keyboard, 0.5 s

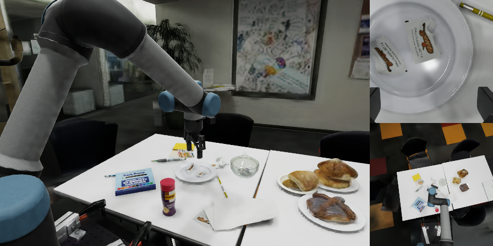R 28 399 897, 1 100 1, 45 0 -89, 85. Camera 517, -1 28 96, 100 3 0

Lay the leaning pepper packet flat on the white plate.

esc
